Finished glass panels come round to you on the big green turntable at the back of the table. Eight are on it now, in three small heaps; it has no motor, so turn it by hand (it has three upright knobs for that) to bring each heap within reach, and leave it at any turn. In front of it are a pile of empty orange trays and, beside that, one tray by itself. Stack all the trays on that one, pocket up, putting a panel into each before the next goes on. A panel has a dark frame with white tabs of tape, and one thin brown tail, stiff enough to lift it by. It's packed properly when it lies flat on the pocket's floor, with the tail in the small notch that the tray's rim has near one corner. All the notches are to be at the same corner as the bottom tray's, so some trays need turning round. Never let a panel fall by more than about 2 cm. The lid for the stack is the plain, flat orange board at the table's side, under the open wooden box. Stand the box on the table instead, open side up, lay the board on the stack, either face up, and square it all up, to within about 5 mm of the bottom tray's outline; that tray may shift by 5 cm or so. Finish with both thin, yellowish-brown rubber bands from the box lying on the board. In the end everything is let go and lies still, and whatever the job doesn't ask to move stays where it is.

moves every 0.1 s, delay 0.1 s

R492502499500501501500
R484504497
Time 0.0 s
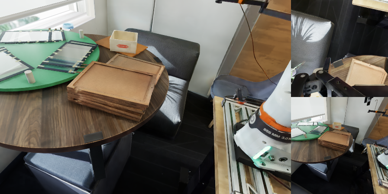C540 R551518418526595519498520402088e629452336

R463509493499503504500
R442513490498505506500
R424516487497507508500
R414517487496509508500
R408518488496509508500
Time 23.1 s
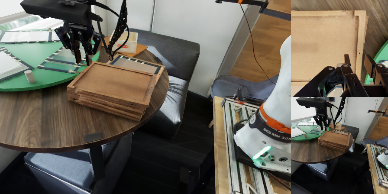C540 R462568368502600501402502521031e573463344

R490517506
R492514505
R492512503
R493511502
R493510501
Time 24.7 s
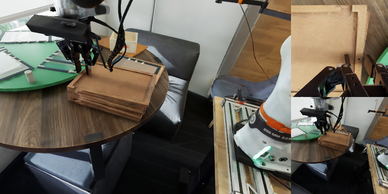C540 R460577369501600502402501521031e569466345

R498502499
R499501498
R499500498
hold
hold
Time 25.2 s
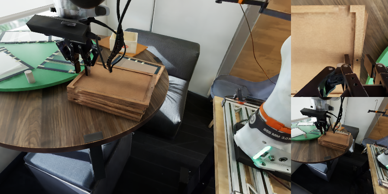C540 R460578369500600500402500521031e568466345

hold
hold
hold
R500499500500500500469
R500499500500500500468
R500499500500500500471
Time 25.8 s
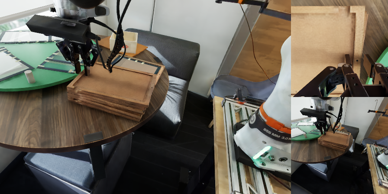C540 R460578369500600500402500521019e568466345

R500499500500500500481
R501499500500500500488
R501499500500500500488
R501499500500500500488
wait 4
R501491500
R501483500
R504476513
R508470526500501500490
R509470529
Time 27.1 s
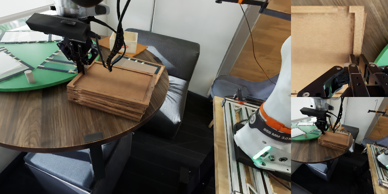C540 R459576371499600500402499522012e569465346

R513475537499502499490
R514482540
R515487544499502498490
R512489533
R512490534500501498490
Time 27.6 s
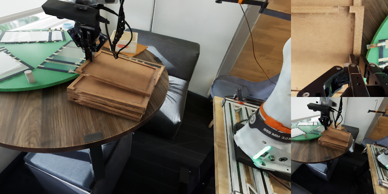C540 R464572388499600500403499525012e571464350

R511490535500502498490
R512490541
R509491534
R509491537500501498490
R509492539500502498490
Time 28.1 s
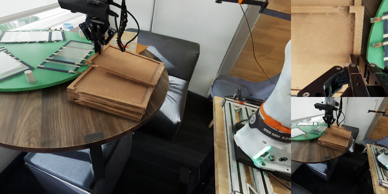C540 R468571401499600500404499528012e572465353

R509493544
R506494536
R506496539500501498490
R506498540500502498490
R507499544
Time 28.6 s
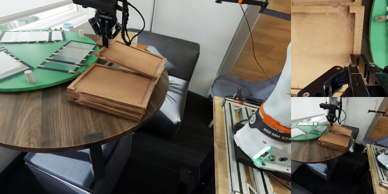C540 R472571413499600500405499530012e572466356

R504512536
R502524526
R497521514
R494524506501500499489
R492525503
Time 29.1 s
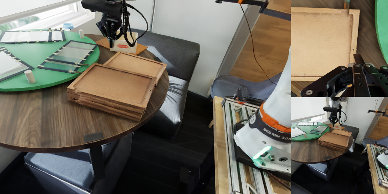C540 R475577422500600499405500531000e569468360

R500500500500500500500
R500500500
R500496500
R500497500
R501497500
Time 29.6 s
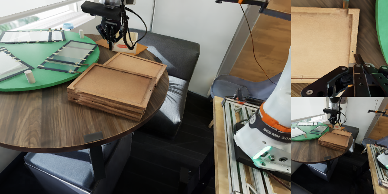C540 R474579422500600499405500531000e568469360

R501498500
R501504501500501500516
R501510501501502499516
R501517502501503499529
R501522502501503499519
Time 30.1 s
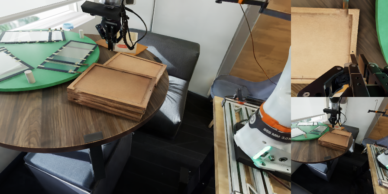C540 R475580422500600499405500532018e567470360

R500524503501504499512
R499521503502503500500
R499518503502503500500
R499515502502503500500
R499514501501503500500
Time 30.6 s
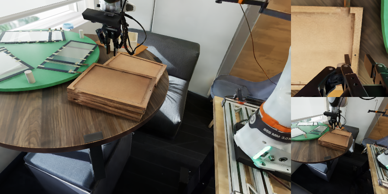C540 R475586422500600499406501533030e566471361

R499511501
R499512501
R499513502
R499513502
R499511502
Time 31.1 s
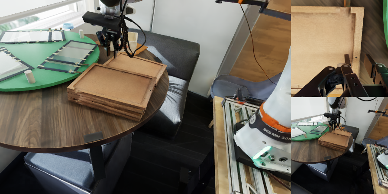C540 R475588422500600499406501533030e565472361

R499509501
R499507501
R499506501
R499505501
R499505501
R499505501
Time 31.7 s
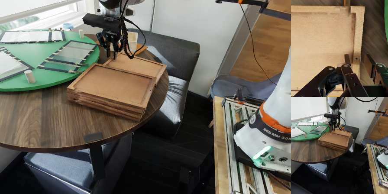C540 R475589423500600499406500534030e564473361

R499504500
R500502500
hold
hold
hold
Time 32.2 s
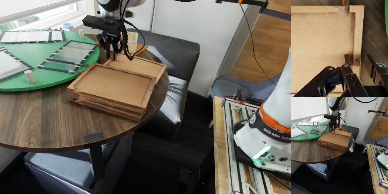C540 R475590423500600500406500535030e564473361

hold
hold
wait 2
R500501500
R500502500
R500502500500500500469
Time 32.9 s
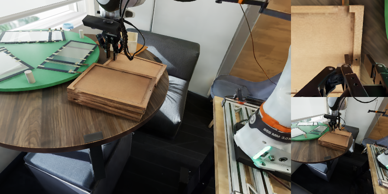C540 R475590423500600500406500535029e564473361

R500502500500500500469
R500502500500500500472
R500502500500500500481
R500502500500500500488
R500502500500500500488
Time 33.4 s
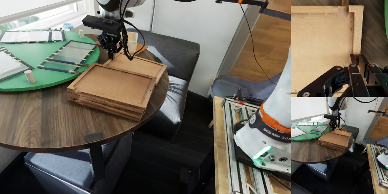C540 R475590423500600500406500535012e564473361

R500502500500500500488
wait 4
R500497500
R500492500
R497490500500497500490
R495488500500495499490
R495488500500495499490
R495488500500495499490
R496488501500496499490
R496488502500497499490
R497488502
R499490502
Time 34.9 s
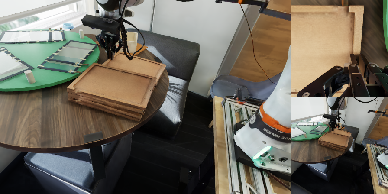C540 R473589422500600500405500532012e564473361

R500493501
R501497501
R502499501
R502501501
R502501501
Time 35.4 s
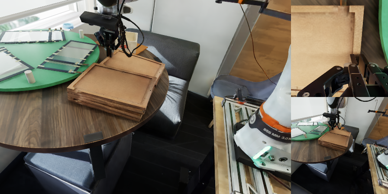C540 R473587423501600500405501531012e564473361

R502501501
R502501500
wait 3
R501502499500499501490
R501504499
R501506499500498501490
R502509498
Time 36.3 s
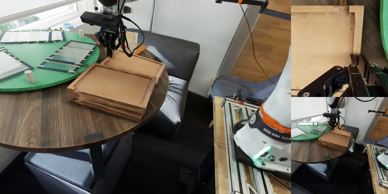C540 R473587423501600500405501531012e564473361

R502511499
R501513499
R500511500
R499510501
R498508501
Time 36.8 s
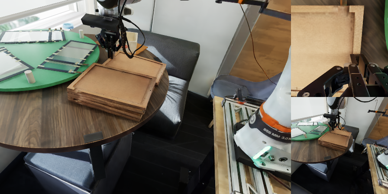C540 R474589422502600499405503530012e564473361

R498507501
R497506501
R497506501
R497505501
R497504501
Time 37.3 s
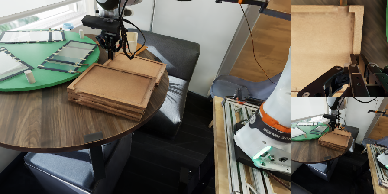C540 R474590422502600500405502530012e563473361

R498502501
R498501501
R499501500
hold
hold
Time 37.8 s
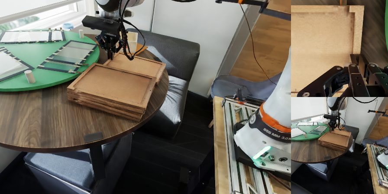C540 R474590423500600500404500529012e563473361

hold
hold
hold
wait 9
R500501499500500500516
R500501499500500500516
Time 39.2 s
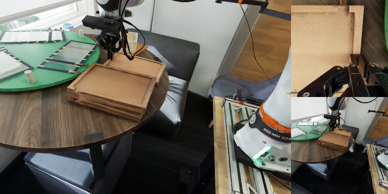C540 R474590423500600500404500529012e563473362

R500501499500500500516
R501500500501499499508
R501498500
R501498500
R501498500
R501498500
R501498500
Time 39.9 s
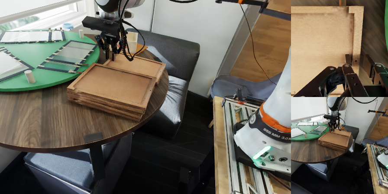C540 R473591422500600500404500530028e563474362

R502498501
R503498503
R503489503
R503481502
R511476503500489500500
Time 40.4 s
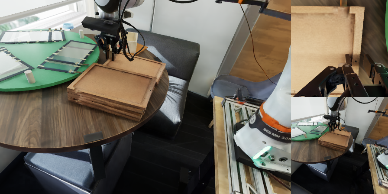C540 R473590423500600501404500528028e564473361

R519473504499477500500
R531478505498465499500
R540485505498458499500
R545491504497454498500
R545494503498452499500
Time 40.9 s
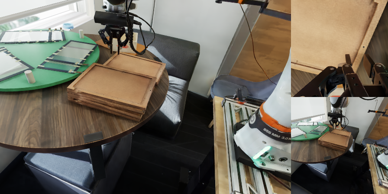C540 R481585427501600502401501488028e569469362

R543495502498452500500
R541495502498451501500
R540494503499451501500
R540494504499451502500
R539494504500451502500
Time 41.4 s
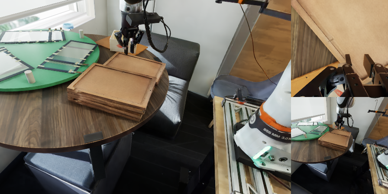C540 R496585431502600500427502432028e577465363

R538494504500452502500
R531494503500460502500
R524494501500469502500
R514494499500481502500
R507495498501490502500
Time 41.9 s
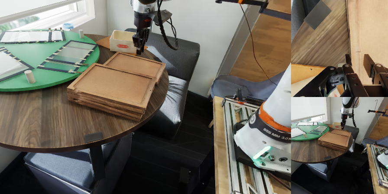C540 R507584433502600499467500406028e583461363

R502495497501495502500
R501496498501497502500
R501496499
R501495500
R501496500
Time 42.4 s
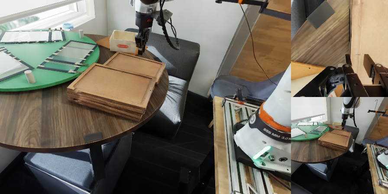C540 R507584433501600500470500405028e584461363

R501496500
R501498499
hold
hold
hold
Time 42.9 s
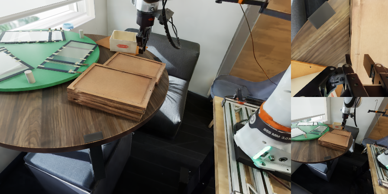C540 R508583433500600500471500404028e585460363

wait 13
R499504501
R499508501
R499512501
R499514501
R499512500
R500511500
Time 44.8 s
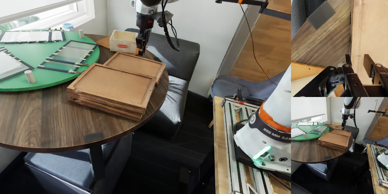C540 R508586433501600500471500404028e584461363

R500510500
R500509499
R500510499
R500510499
R500509498
